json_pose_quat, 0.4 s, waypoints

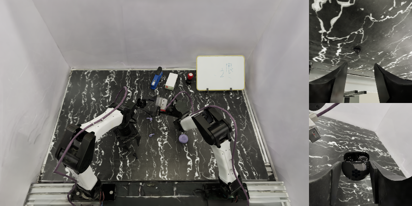R 402 80 141, 19 96 18, 87 -25 43, 50. L 207 135 59, -13 -8 -99, 51 -86 0, 47. Camera -123 31 975, 53 -1 -84, -1 -100 0
{"right": {"position": [0.402, 0.080, 0.141], "rotation": [0.344, -0.390, -0.506, -0.688], "gripper": 0.050}, "left": {"position": [0.207, 0.135, 0.059], "rotation": [0.023, 0.961, 0.264, -0.076], "gripper": 0.047}}

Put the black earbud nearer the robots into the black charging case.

{"right": {"gripper": 0.038}, "left": {"position": [0.188, 0.131, 0.040], "rotation": [0.020, 0.975, 0.195, -0.107], "gripper": 0.048}}
